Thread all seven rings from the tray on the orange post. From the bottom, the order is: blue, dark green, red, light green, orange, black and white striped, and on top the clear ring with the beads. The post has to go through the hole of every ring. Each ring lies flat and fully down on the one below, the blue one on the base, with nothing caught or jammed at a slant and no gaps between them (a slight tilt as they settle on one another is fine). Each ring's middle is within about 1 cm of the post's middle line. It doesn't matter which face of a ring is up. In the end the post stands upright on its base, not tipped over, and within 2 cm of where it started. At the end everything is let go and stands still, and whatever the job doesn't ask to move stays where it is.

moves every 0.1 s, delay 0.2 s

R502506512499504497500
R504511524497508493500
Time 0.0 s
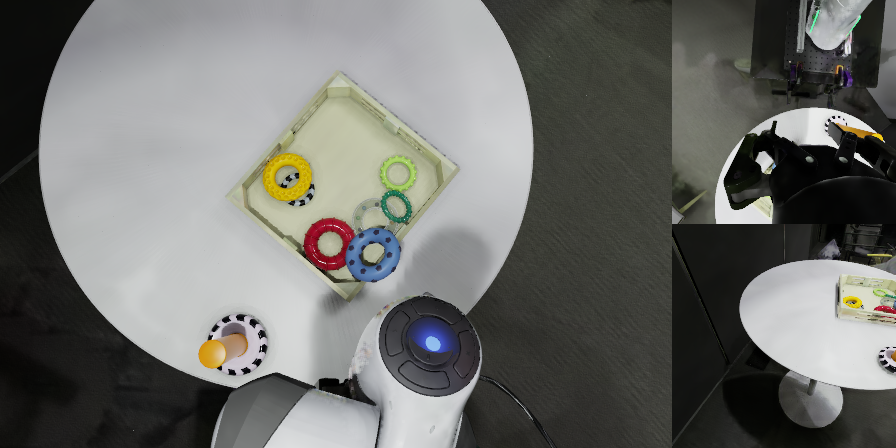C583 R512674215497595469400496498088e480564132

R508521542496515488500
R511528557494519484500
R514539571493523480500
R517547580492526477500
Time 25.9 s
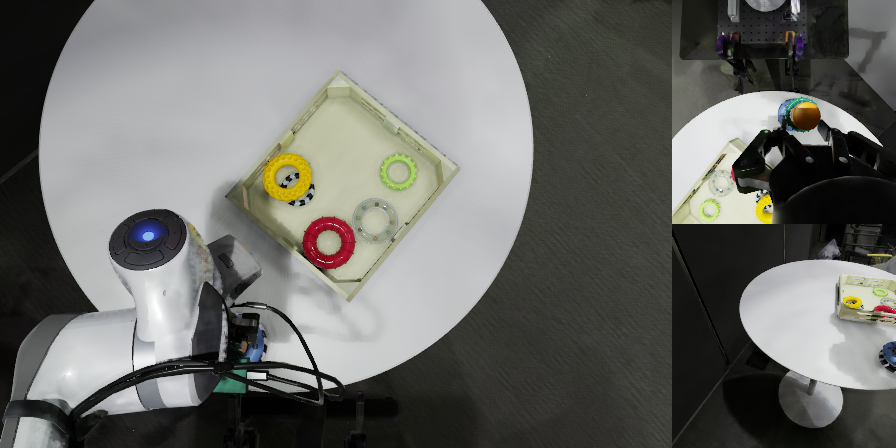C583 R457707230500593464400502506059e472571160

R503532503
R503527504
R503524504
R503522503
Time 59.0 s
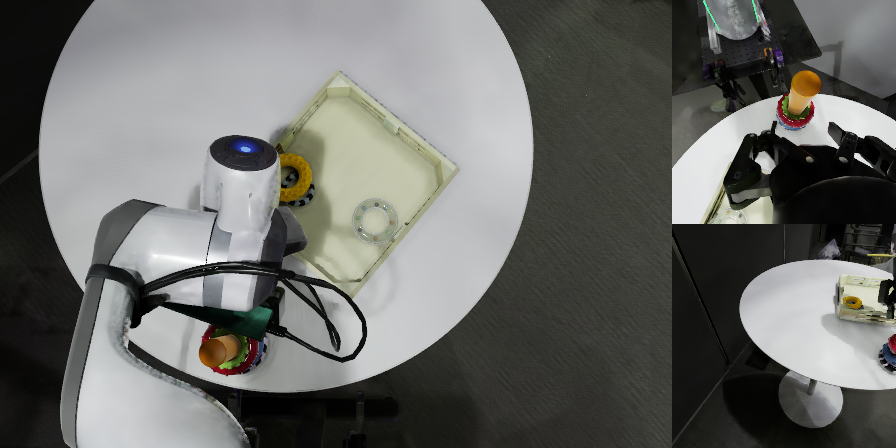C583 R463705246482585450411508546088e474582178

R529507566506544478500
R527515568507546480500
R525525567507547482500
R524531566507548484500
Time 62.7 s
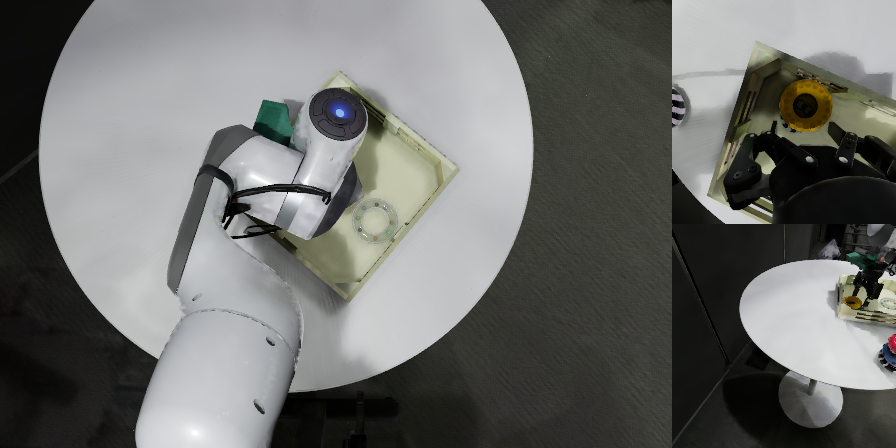C583 R486736297483598495531511595088e474608201

R492505505
R490505505
R492504505
R495503504
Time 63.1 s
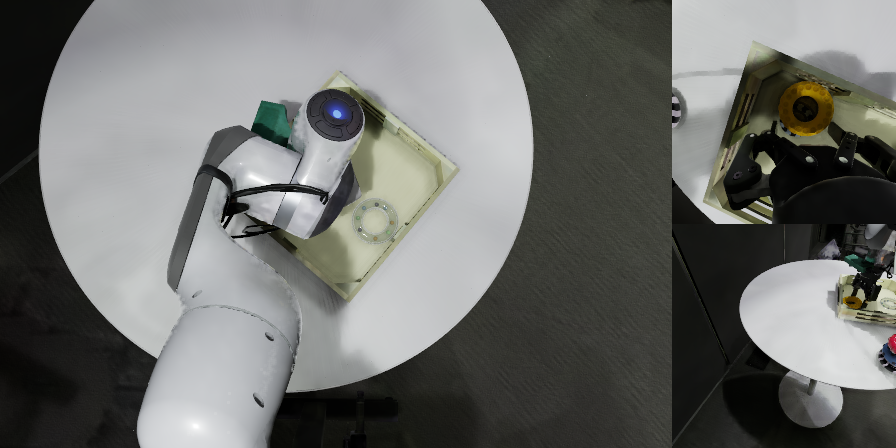C583 R484738297482598495530511595088e474610201

R496502503
R497502503
R497501503
R497501502
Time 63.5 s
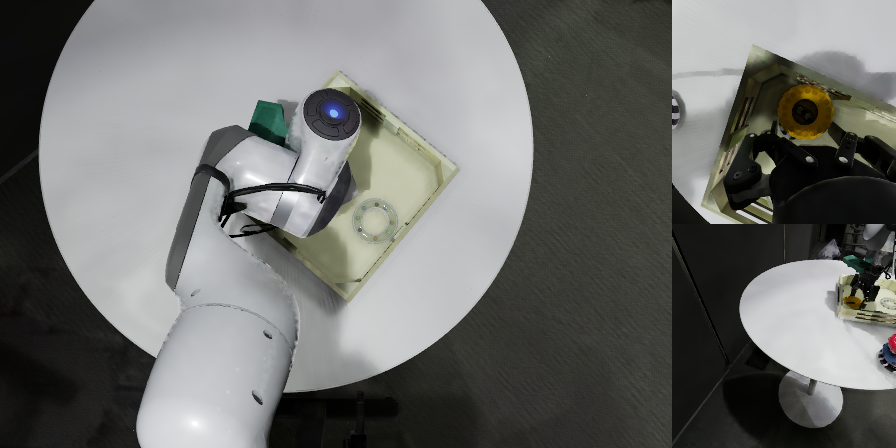C583 R483738298482598495530510595088e474610201

R498501502
hold
hold
hold
hold
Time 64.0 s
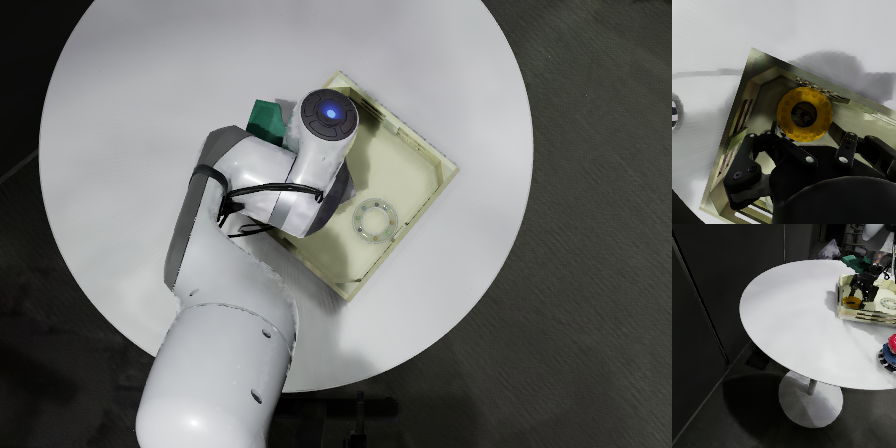C583 R483739298482598496530510595088e473610201

hold
R501500500500500501460
R500500500500500501460
R500500500500500501460
R500500499500500501460
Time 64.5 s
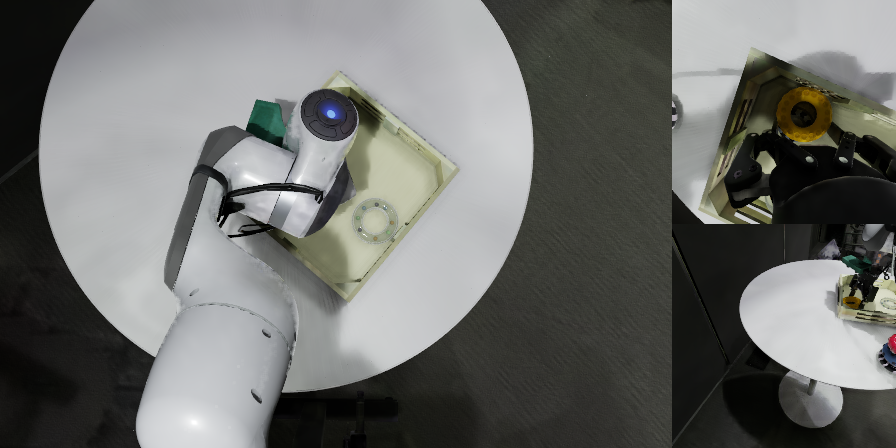C583 R483738299482598496530509595077e474610201

R500500499500500501460
R500500499500500500460
R501490496
R503480494
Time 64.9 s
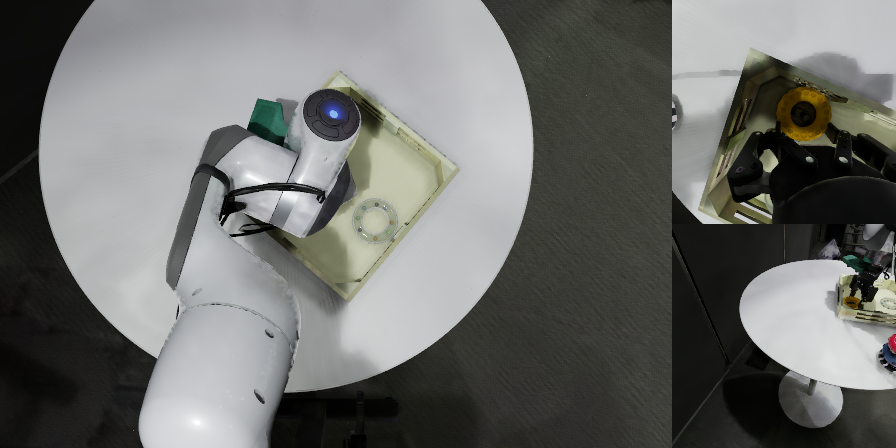C583 R483738299481598496530509595077e474610201

R505463489500495500490
R506448483499491500490
R504431469499484501490
R501419457498478501490
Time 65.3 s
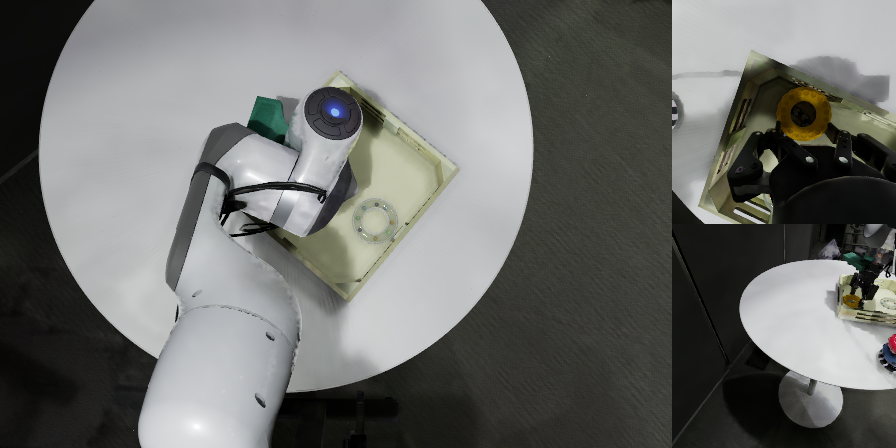C583 R484734300481598497527508596077e474607199

R495416442498474501490
R490418431497472501490
R483425421497472502490
R476432415498471502490
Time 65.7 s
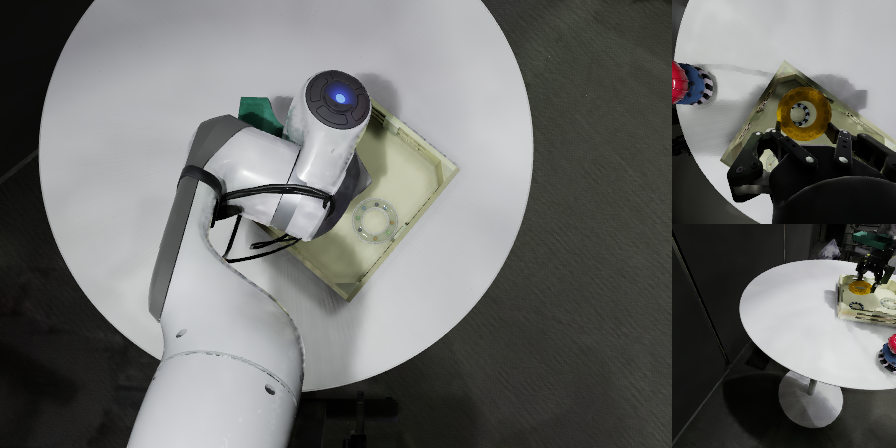C583 R483709290480598493501507600077e475592188

R471440411498471502490
R469445408498471502490
R468451406499471503490
R469456404499471503490
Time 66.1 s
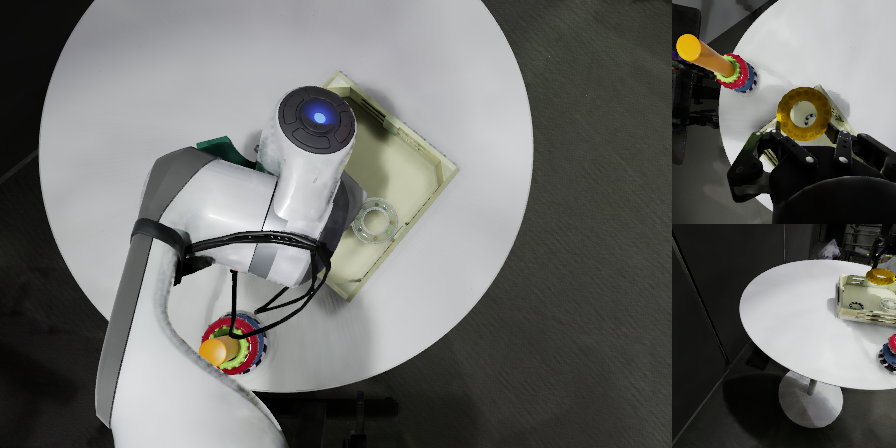C583 R474692271479597487471507596077e475577171

R472472405500473503490
R475487407500475503490
R480503417500478502490
R486514428500480502490
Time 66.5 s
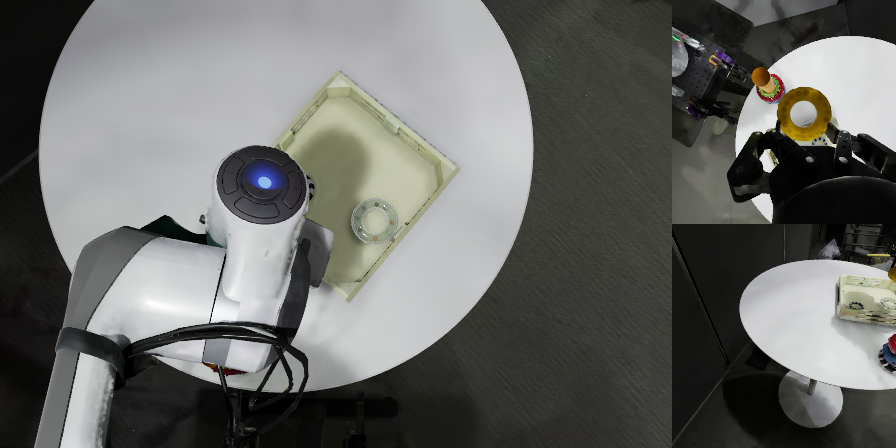C583 R464684249478596482446504584077e475569154

R492517446501485501490
R496517461501489500490
R499510475502493499490
R501504484502496499490
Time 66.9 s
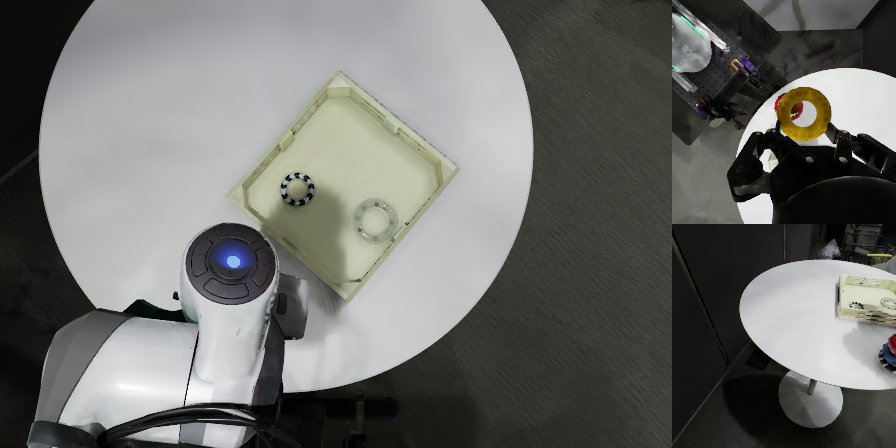C583 R460689234479595477434503575077e475566145

R502499490502498499490
R502497492
R502497492
R502497492
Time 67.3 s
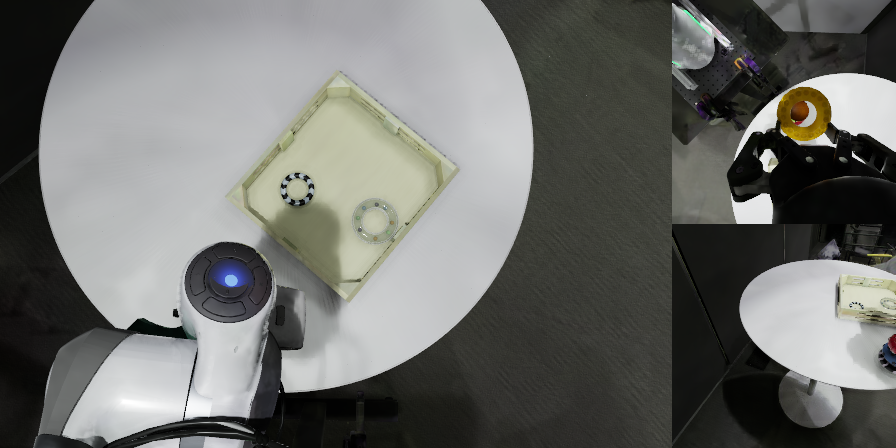C583 R460690233479595477433503574077e475566143

R502497493
R502498494
R502499497
R502500499
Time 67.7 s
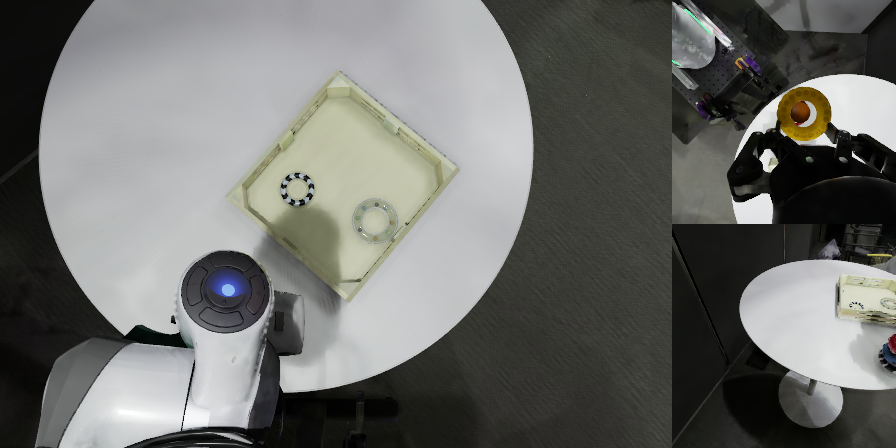C583 R460690231479595478432502573077e475565142

hold
R500501502
R500501502
R500501502
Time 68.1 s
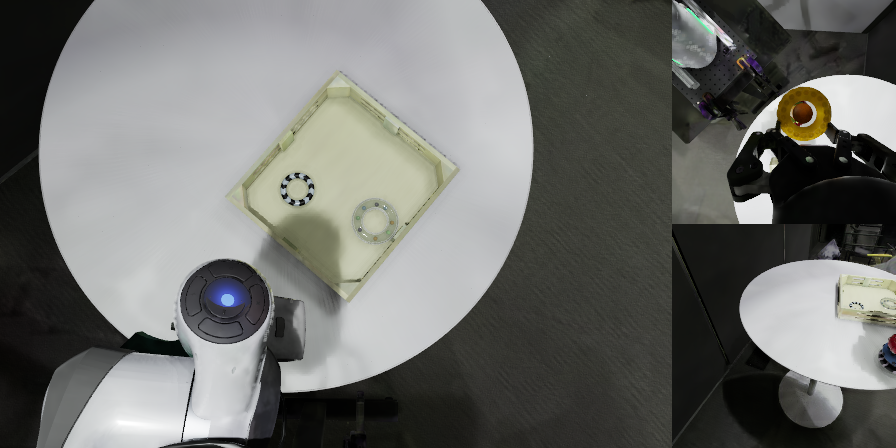C583 R460689231480596479432502573077e476565140

R500501502
R500501502
R500501502
R500501502
R500501502
R499504502502500499490
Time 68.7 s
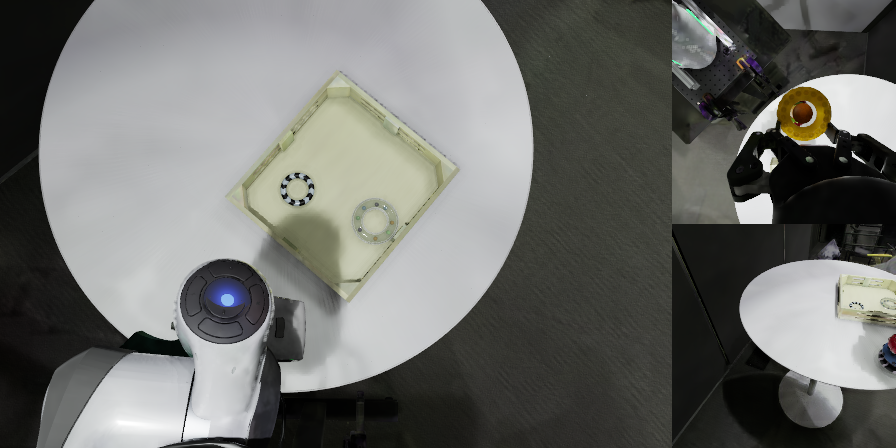C583 R460689231480596479432502574077e476565140

R498506503504500499490
R498510501503499499490
R498513498
R499515497
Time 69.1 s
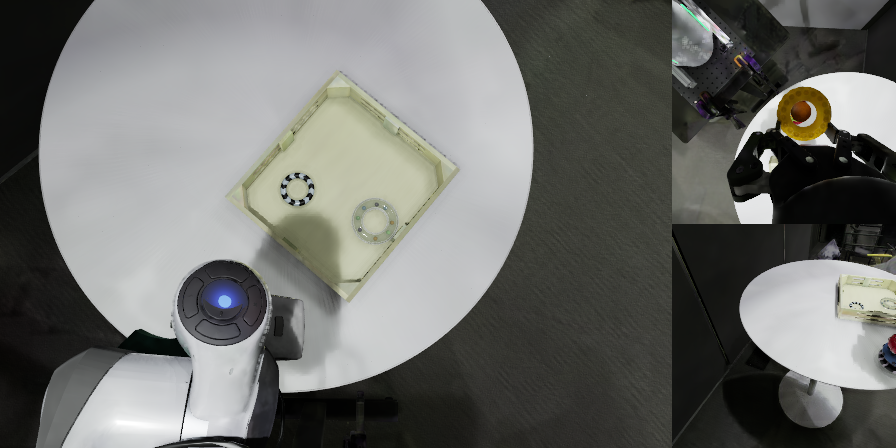C583 R460691232481596481433501574077e476565141

R500516497
R500517497
R500518497
R499524497
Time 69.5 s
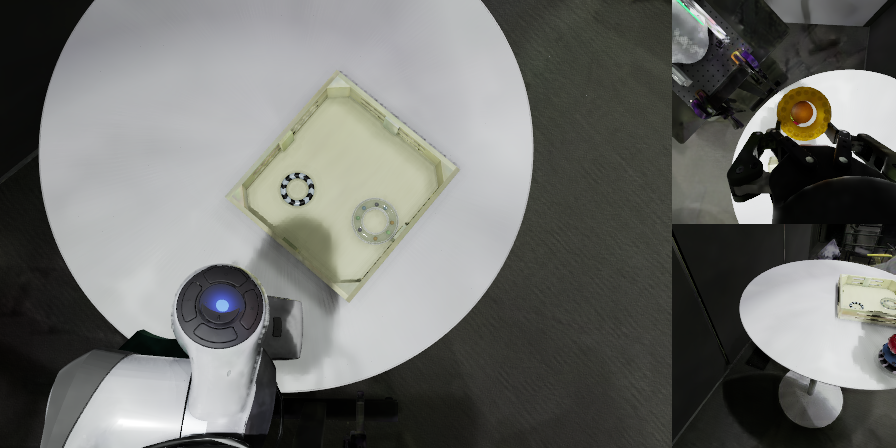C583 R460695232482597481433502574077e475566143

R499529497
R498523497
R497523497500499503490
R496521498501499504490
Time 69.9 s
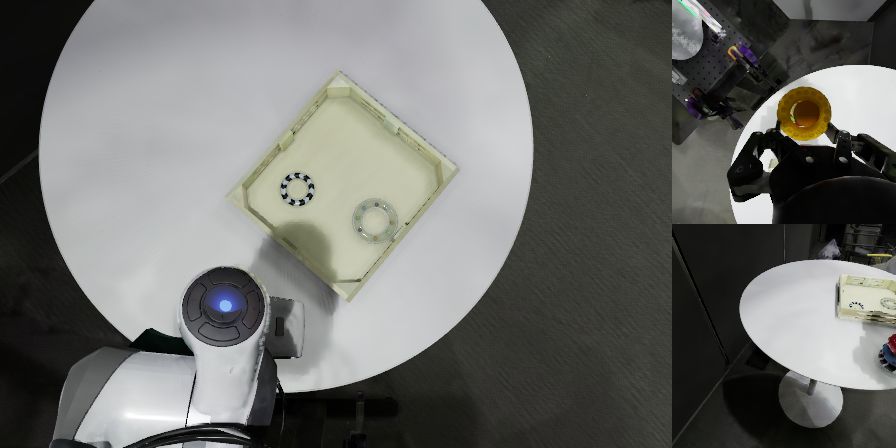C583 R461702231483597481433503574077e474567147

R496521498501499504490
R496519498501498503490
R496515498501498503490
R496512498501498503490
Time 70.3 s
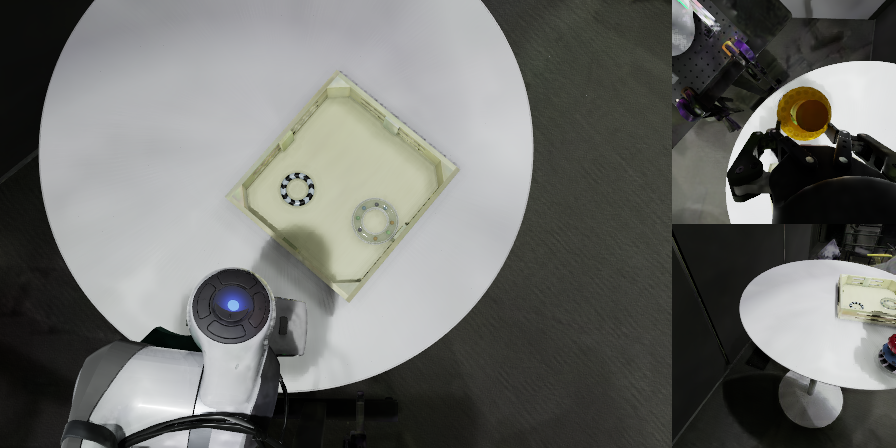C583 R461707232483597482433502575076e474568151

R496511498501498503490
R496510498501498503490
R496511497501499503490
R496511497501499503490
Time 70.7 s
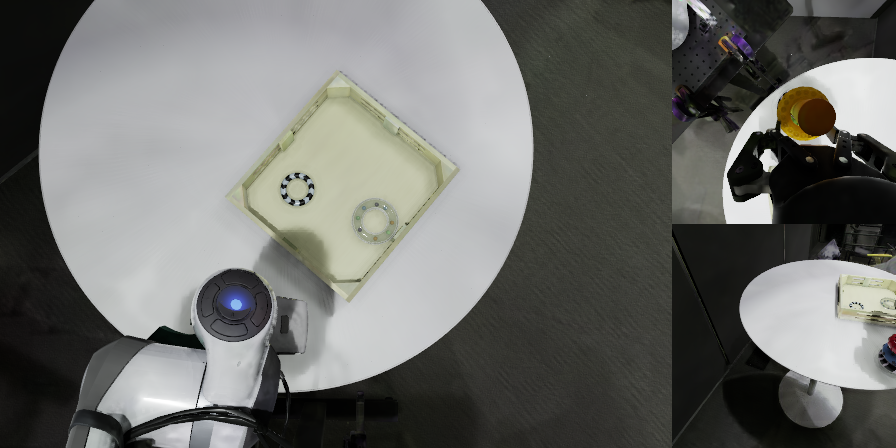C583 R462711232483597482433503574076e473569154

R496508497500499503490
R495505498500498503490
R495503498501498503490
R495501499501498504490
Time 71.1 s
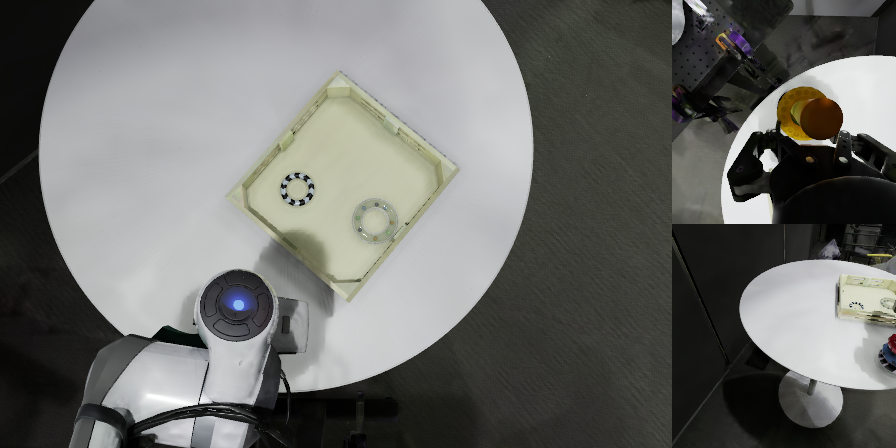C583 R462713231483597481433503574076e473569155

R495501499501498504490
R495501499501499503490
R497501499
R499501498
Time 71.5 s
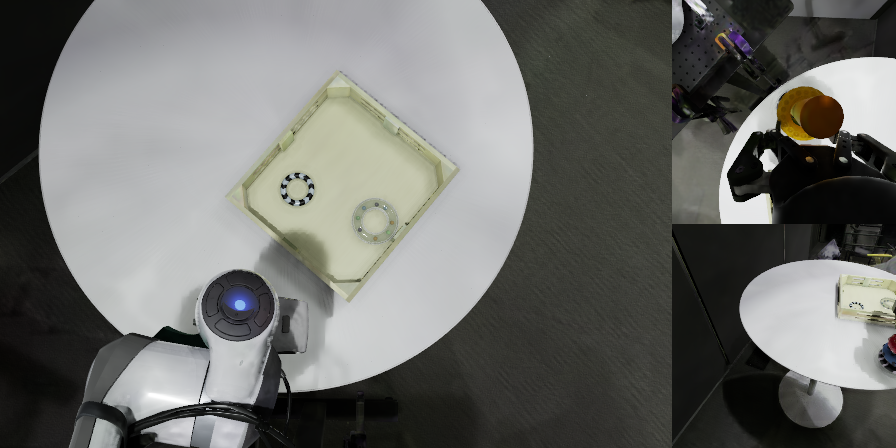C583 R461713231482597482433501574076e472569155

hold
R502500499
hold
hold
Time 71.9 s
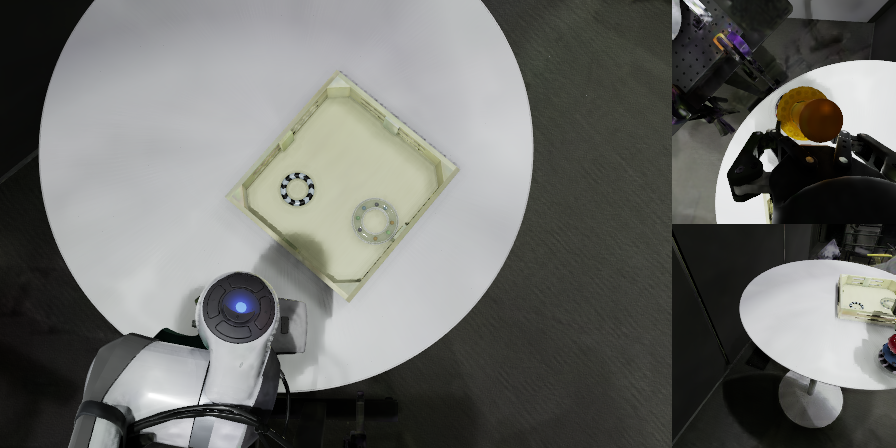C583 R460714231481596482432500574076e472569156

hold
hold
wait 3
R500499500500500500514
R500499500500500500512
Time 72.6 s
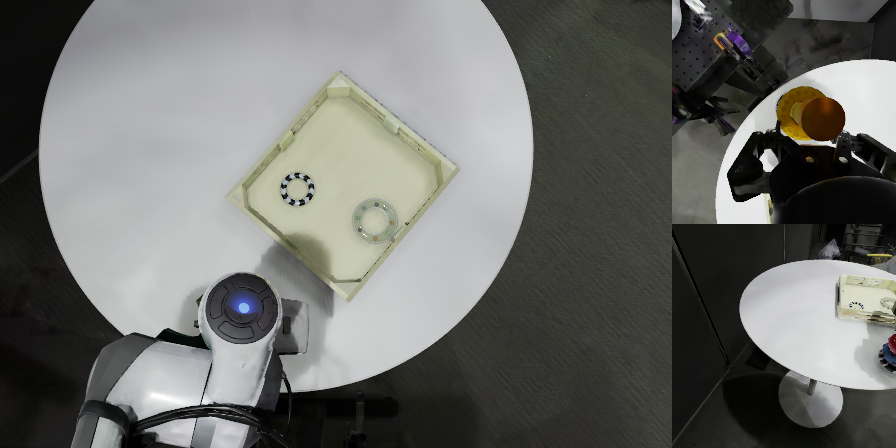C583 R461714231481596482432500574076e473569156

R507493506500500500512
R514487513500500500506
R524481527
R533477537
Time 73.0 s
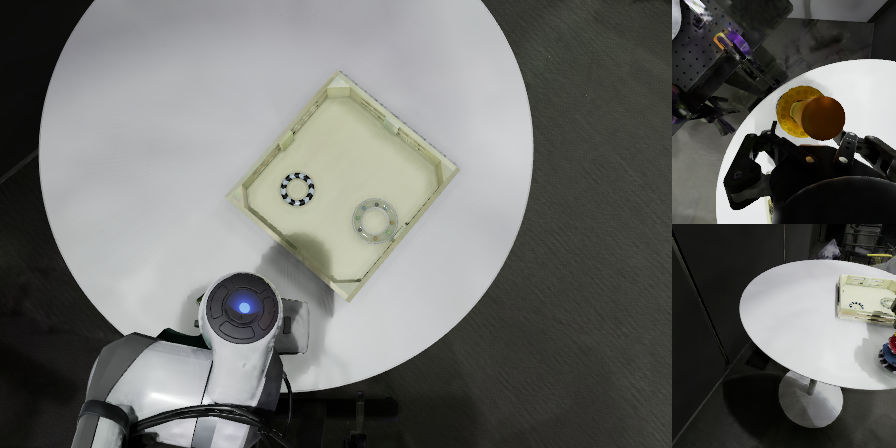C583 R461713232481597483433500574088e473569156

R535490554501497497500
R533506568502496494500
R528524578502494492500
R525537584502494491500
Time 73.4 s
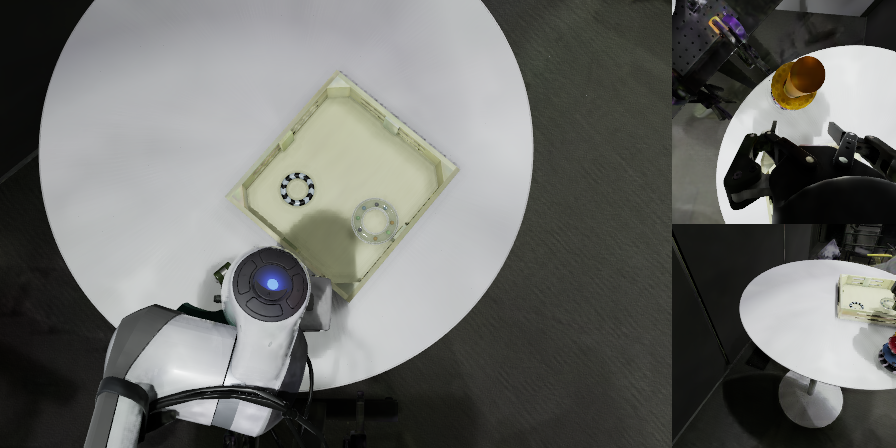C583 R470707246481598489433495574088e474571160

R525544589503494490500
R527546592505494489500
R526542586504494490500
R524538579504495490500
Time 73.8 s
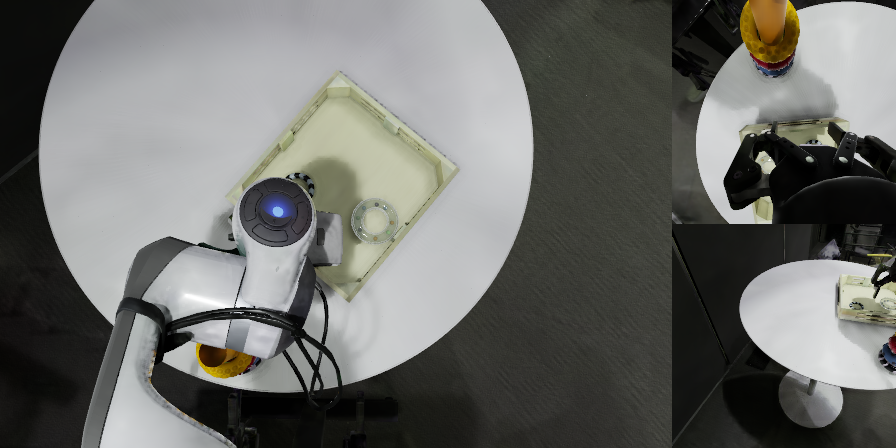C583 R476715272490599495430496571088e473582177

R521531566503495491500
R518526556503496492500
R515520541502497494500
R512516531501497495500
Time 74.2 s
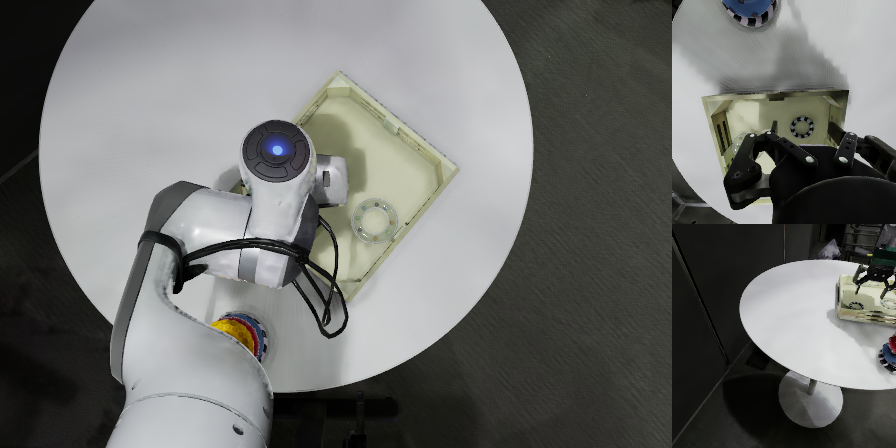C583 R480723289495600499427497569088e472592189

R510512520500498495500
R508509512499498496500
R507507507499498496500
R506506504498498496500
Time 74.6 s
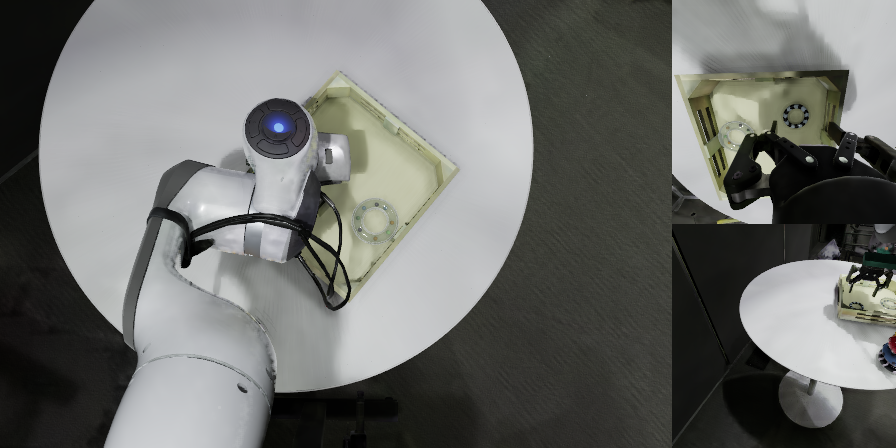C583 R481725295496600501427497568088e472596193

R506506503498498496500
R506506503498498497500
R505506501498499497500
R503505500
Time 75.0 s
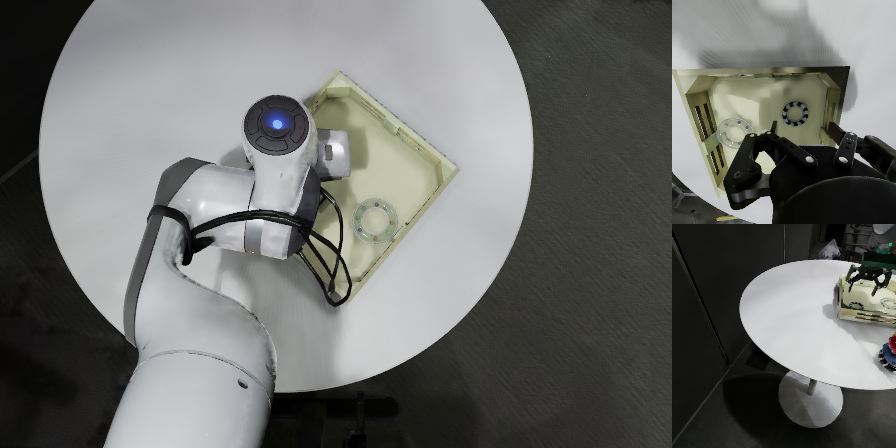C583 R482725296498600501426498567088e472598194

R501503499
hold
R498498499
R499497499
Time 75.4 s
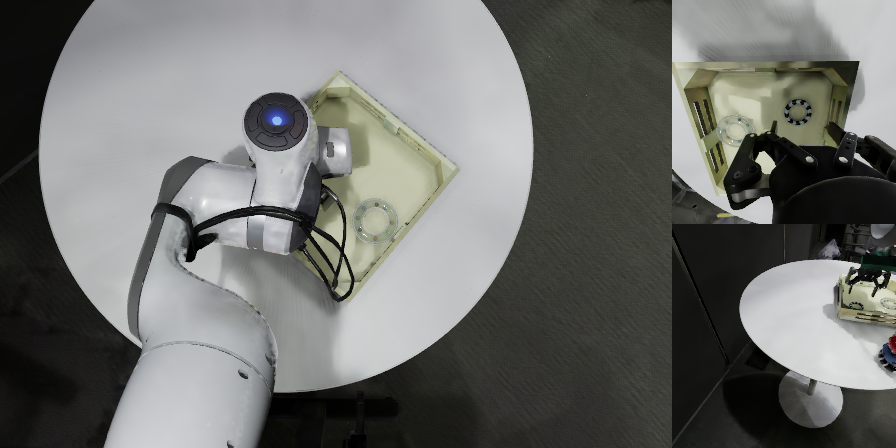C583 R483727296500600500425500566088e472599195

R500498499
R500499498
R500499498
R500499498
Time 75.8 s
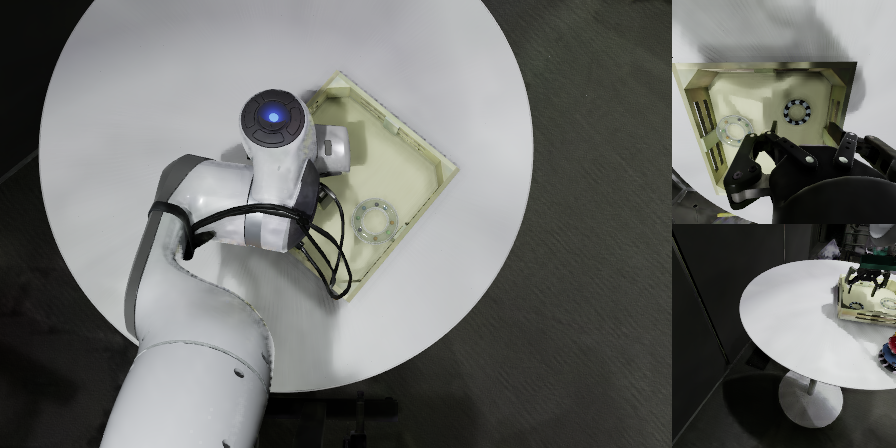C583 R483727296500600499426500567088e471599195

R500499498
R500499498
R500509498500500500485
R500517497500500500485
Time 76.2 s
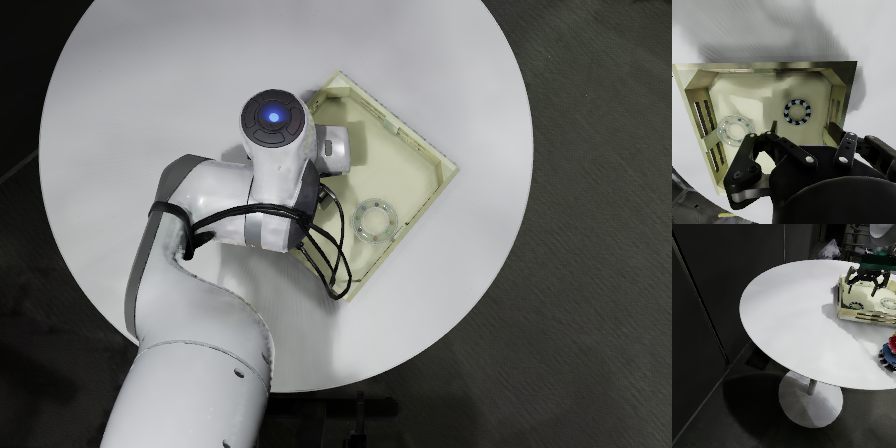C583 R483727296500600499426500567087e471600195

R500518497500500500488
R500522499
R500521501
R500520504
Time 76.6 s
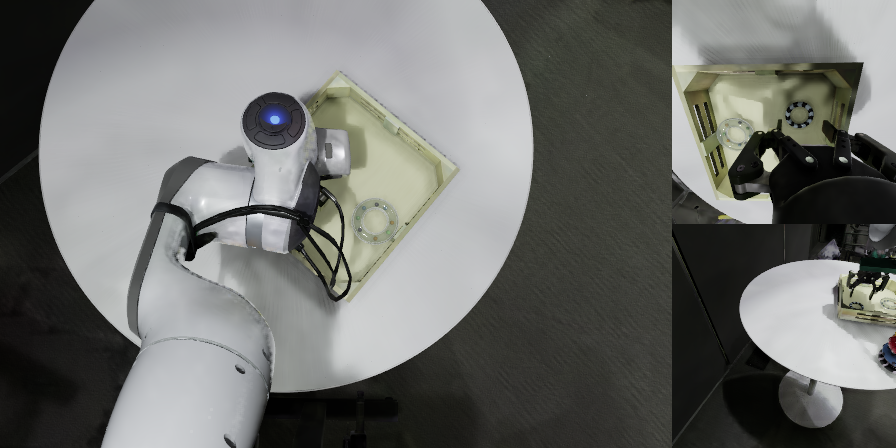C583 R483731294500600497426502567073e471601196

R499518506503500501500
R499514507503500501500
R498513508504500501500
R498512508504500501500
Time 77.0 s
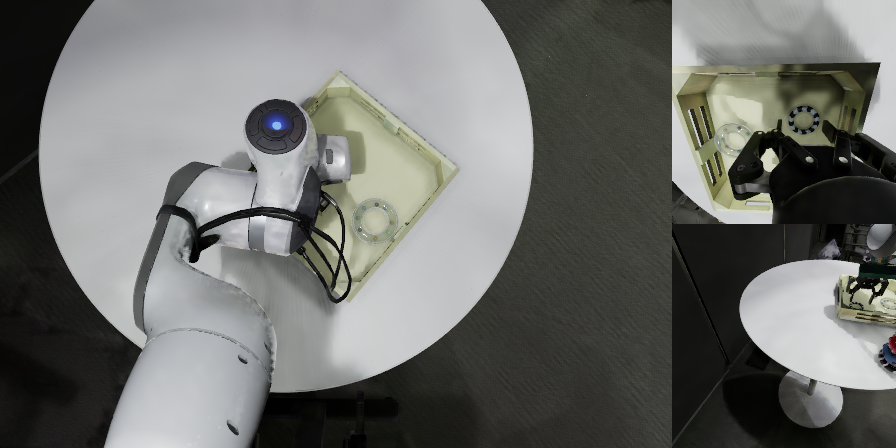C583 R484735293501600496426503567073e471603197

R497513508504500502500
R497514508503500502500
R497512508503500502500
R497509509503500502500
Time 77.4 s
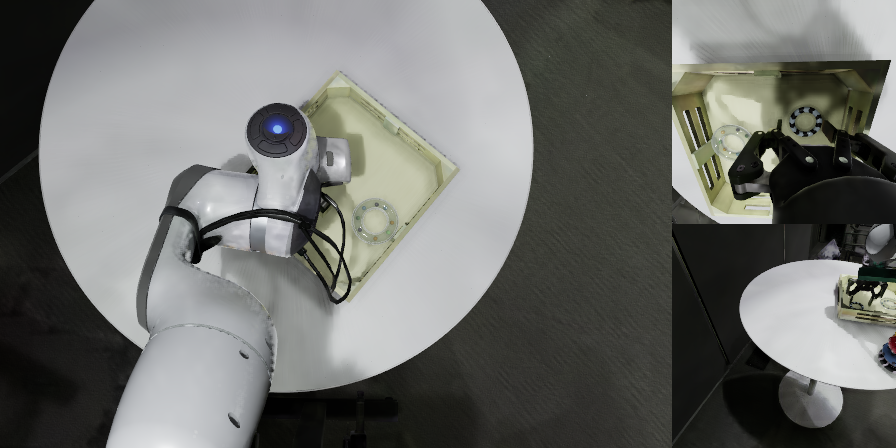C583 R484737293501600496426503567073e471604198

R496507510504500502500
R496505510504500502500
R496505510504500502500
R496505509504500502500
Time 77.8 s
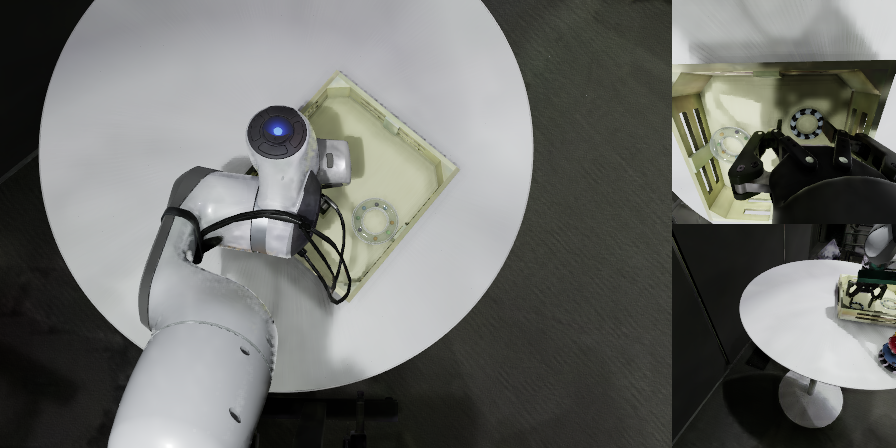C583 R484738293501600496426504567073e471604198

R497505507503500502500
R499504505
R500502503
R500500502
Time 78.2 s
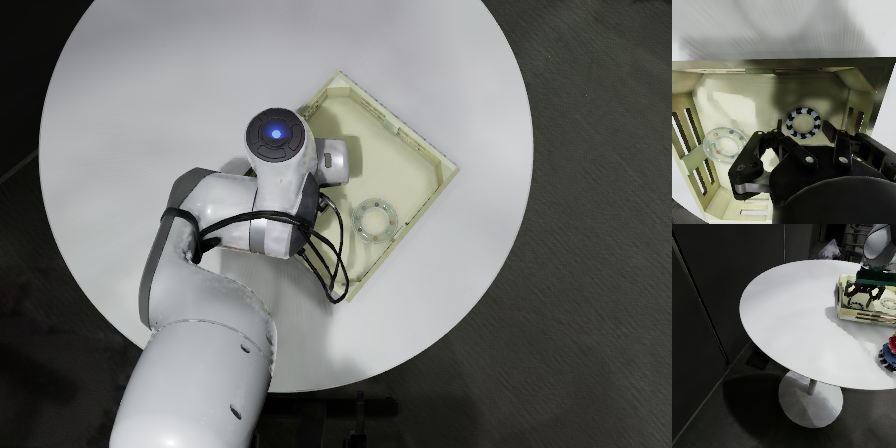C583 R483739295501600499426501567073e471605198

hold
hold
hold
hold
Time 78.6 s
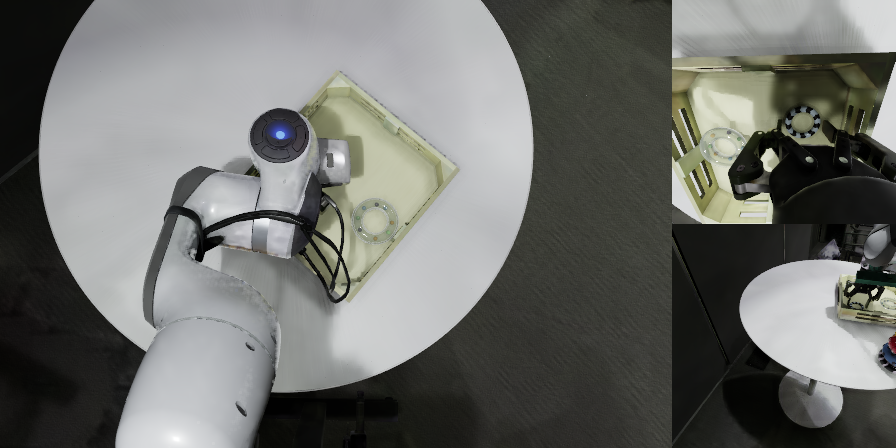C583 R483739295500600500426500567073e472605199

hold
hold
R500500499500500500460
R500500499500500500460
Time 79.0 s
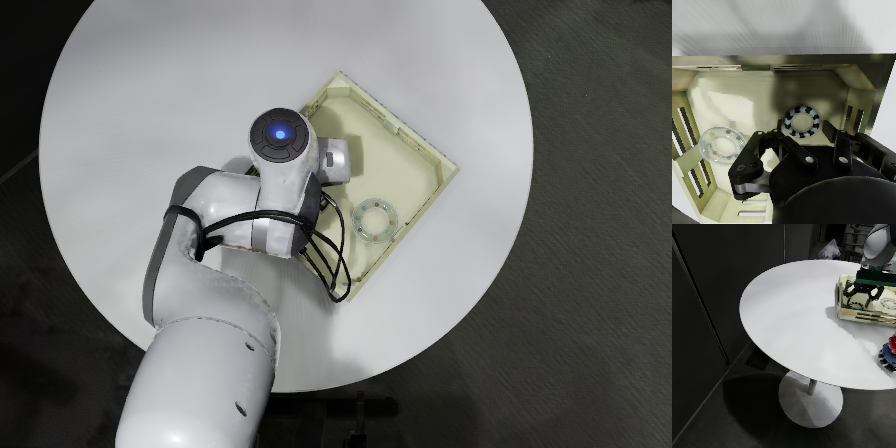C583 R483739295500600500426500567073e472605199

R500499499500500500460
R500499499499500500460
R501499499499500500460
R500499499499500500460
